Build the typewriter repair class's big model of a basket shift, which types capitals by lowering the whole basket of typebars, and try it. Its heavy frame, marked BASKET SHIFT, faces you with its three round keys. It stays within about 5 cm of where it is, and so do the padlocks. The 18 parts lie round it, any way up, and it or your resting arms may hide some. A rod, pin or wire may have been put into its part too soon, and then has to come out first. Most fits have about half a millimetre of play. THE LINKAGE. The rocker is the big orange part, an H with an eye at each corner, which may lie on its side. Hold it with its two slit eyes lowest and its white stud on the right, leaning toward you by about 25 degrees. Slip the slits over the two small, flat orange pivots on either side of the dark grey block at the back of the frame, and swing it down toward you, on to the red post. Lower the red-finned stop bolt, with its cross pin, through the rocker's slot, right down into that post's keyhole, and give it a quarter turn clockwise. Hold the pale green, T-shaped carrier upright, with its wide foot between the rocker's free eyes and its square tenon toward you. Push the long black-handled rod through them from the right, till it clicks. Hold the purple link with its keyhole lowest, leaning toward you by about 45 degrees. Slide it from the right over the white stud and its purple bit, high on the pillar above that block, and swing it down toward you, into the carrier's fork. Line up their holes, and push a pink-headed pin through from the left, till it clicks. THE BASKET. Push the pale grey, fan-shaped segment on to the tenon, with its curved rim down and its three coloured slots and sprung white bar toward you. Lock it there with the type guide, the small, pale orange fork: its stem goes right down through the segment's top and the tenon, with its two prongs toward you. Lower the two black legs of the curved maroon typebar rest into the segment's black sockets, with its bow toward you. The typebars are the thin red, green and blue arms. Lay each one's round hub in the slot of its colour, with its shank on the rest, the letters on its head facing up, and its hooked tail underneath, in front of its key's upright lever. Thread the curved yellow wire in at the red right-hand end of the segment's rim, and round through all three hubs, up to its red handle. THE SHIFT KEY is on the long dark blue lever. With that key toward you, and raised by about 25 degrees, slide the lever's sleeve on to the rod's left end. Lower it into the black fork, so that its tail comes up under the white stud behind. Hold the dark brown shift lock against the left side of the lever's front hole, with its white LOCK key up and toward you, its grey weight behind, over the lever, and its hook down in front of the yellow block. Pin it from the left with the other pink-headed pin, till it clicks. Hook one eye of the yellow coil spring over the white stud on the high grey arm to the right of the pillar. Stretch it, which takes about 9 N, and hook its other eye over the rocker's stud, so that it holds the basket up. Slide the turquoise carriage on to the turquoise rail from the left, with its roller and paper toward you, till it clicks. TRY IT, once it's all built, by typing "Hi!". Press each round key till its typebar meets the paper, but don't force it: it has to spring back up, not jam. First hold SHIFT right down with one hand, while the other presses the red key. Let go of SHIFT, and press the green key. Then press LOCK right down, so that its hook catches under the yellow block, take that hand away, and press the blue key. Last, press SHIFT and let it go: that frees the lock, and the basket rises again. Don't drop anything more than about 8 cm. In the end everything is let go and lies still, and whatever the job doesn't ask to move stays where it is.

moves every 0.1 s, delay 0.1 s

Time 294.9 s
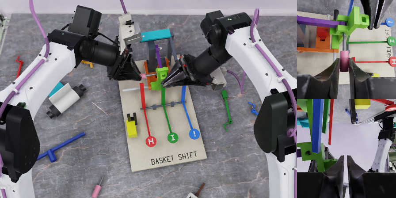C565 R507679340435571475527491404005 L491678350587549501516473405014

L506503506
L506504506
L507504507
L507504507
L509504507
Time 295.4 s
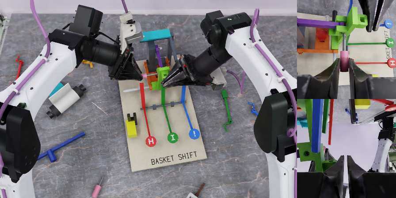C565 R507679340435571475527491404005 L491678350587549501517472405014

L510504507
L511504508
L512505508
L514505508503501499490
L513505508503501499490
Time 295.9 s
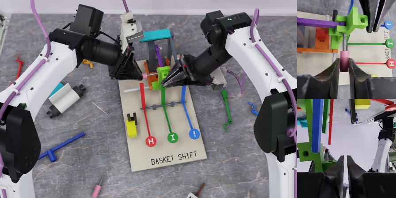C565 R507679340435571475527491404005 L491677350587550502518471406014

L513505508503501499490
L513505509504502499490
L513505509504502499490
L513505509505502499490
L513505509505502499490
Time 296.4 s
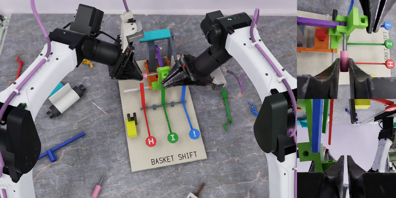C565 R507679340435571475527491404005 L491677350587550502519470407014

L513505509505502499490
L513505509505502498490
L506506508503501500490
L500508507502500501490
L496509506501499501490
L493509506500498502490
L492508505500499501490
L491508505501499501490
L492507504502500500490
L493506504503501500490
L495505503504502499490
L498504502504502499490
L500504502504502499490
L502504503504502498490
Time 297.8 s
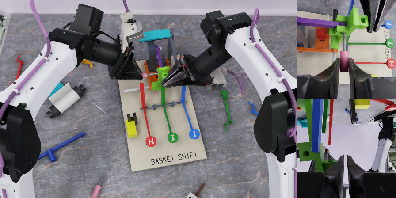C565 R507679340435571475527491404005 L491677350587550502518471406014

L502505503503502498490
L501505504503501499490
L500505504503501499490
L500505504503501499490
L500505504503501499490
L500505504503501499490
L500504504502501499490
L500504503
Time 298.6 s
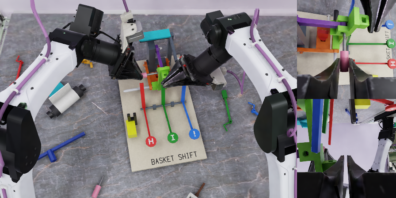C565 R507679340435571475527491404005 L491678350587550502518473406014

L501503502
L501503502
L500503500
L500503500
L500502499
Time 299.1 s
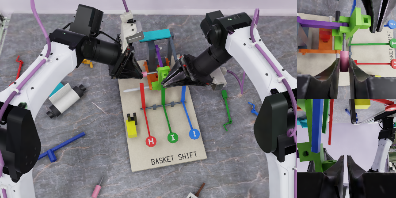C565 R507679340435571475527491404005 L491678351587549503517475405014

L500502499
L500502499
L499501499
hold
hold
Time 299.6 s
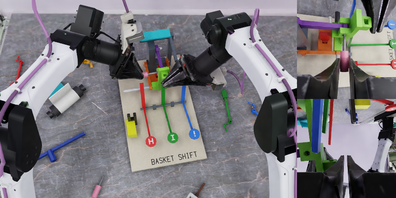C565 R507679340435571475527491404005 L492678351588548502516474405014

hold
L495500500499500502490
L492500501499500503490
L491500501499500503490
L491500500499500504490
L490500500499500505490
L494500500499500504490
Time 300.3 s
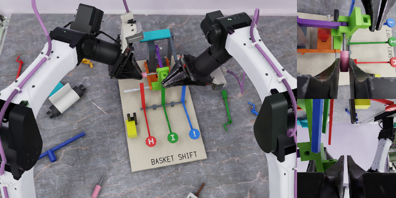C565 R507679340435571475527491404005 L491678350587550500515473405014

L498501500500500504490
L499503500500499503490
L500502501
L498502503500499503490
L498502504501498503490
L497502504501498503490
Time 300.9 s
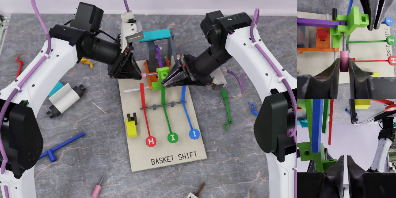C565 R507679340435571475527491404005 L491678350586550499515473405014

L497502503501498503490
L497502503501498503490
L498501502
hold
hold
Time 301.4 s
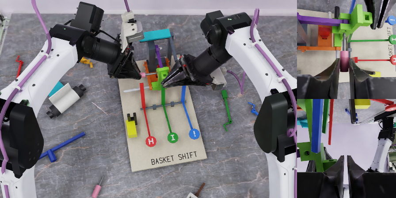C565 R507679340435571475527491404005 L490679351585552500517474405014

hold
L500498499
L501497499
L501497499
L501498499
L501498499
L501498499
L501498499
L501498499
L501498499
L501498499
L500498500
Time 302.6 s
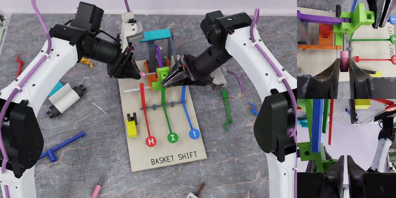C565 R507679340435571475527491404005 L490679351585553501517474405014

L500498500
L501498500
L500498500
L500498500
L500498500
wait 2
L501498499
L502497499
L502497499
L503498499
L502498499
L502498500
L501498500
L501498501
L501498500
L501498500
L501498501
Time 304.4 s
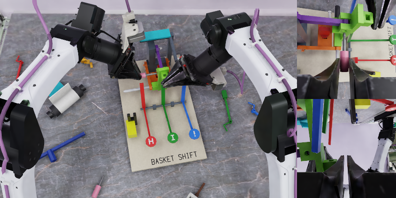C565 R507679340435571475527491404005 L490679351585553500517473405014

L500498501
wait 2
L498499502
L497499502
L497499502
L497500502
L497500502
L497500502
L497500502
L498501501
L498502499
L499503498
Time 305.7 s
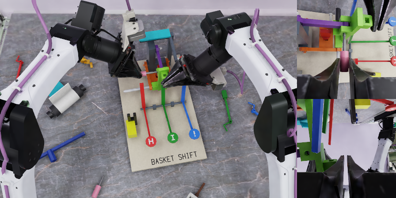C565 R507679340435571475527491404005 L491678351585553501517474405014

L499503498
L499503499
L500502499
L500502500
L500502500
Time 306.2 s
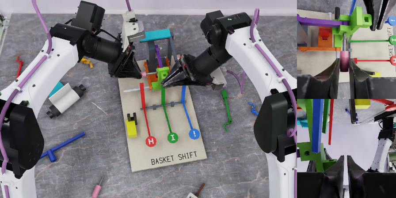C565 R507679340435571475527491404005 L491678351585553501517474405014

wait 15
L499502500
L499502500
L500502500
L500502500
L500502500
L499502500
L500502500
L500502500
L500502500
L500502500
L499502500
hold
hold
hold
hold
L502501499
L504501498
L505501498
L505500498
L505499499
L504499499
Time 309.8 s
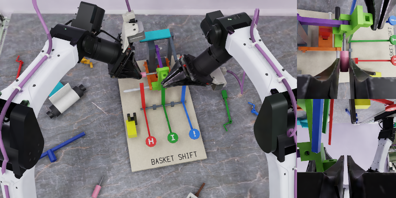C565 R507679340435571475527491404005 L491679351585553501517475405014

L505499499
L506499499
L507499500
L508499500
L509499500
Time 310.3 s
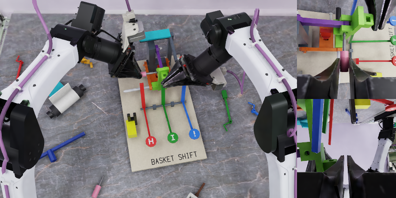C565 R507679340435571475527491404005 L491679351585552501517474405014

L510497500
L512496500
L513495500
L514494501
L515494501
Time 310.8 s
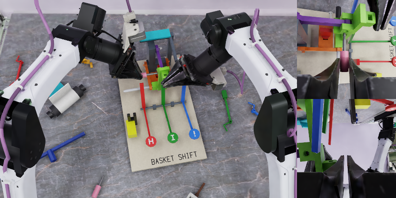C565 R507679340435571475527491404005 L491680351585553501518472405014

L516494501
L517493502
L517493502
L517493502503502500490
L517493502503502499490
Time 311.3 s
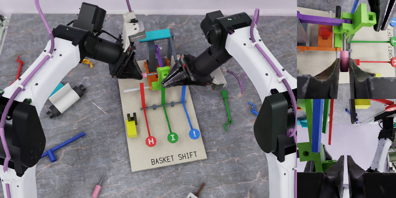C565 R507679340435571475527491404005 L491680351585553500519471406014

L517493501504502499490
L517493501504502499490
L517493501504502499490
L517493501504502499490
L517493502504502499490
L510493502503501500490
L505494502503499501490
L501494502502499502490
L498495502501498502490
L497495502501498503490
L496494501501498502490
L497494500502499502490
L498493500503500501490
L498493499503501500490
L497492499504501500490
L497492498504501500490
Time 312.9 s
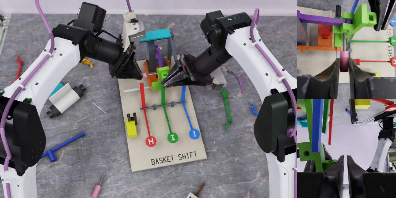C565 R507679340435571475527491404005 L491680352585553500518471406014

L497491498503501499490
L496490498504501499490
L500488498503502499490
L503489496503502499490
L504488496502502499490
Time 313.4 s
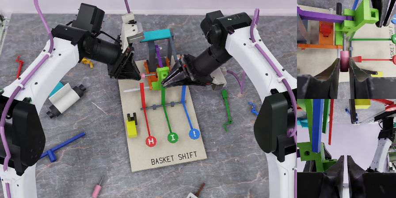C565 R507679340435571475527491404005 L490681352585553500517472406014

L504488496
L503488497
L503488497
L503488497
L503489498
L502489499
L502489500503500499490
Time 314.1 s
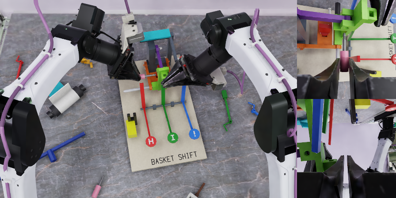C565 R507679340435571475527491404005 L490681351585553499517471406014

L501491500
L501492499
L501493500
L501495500
hold
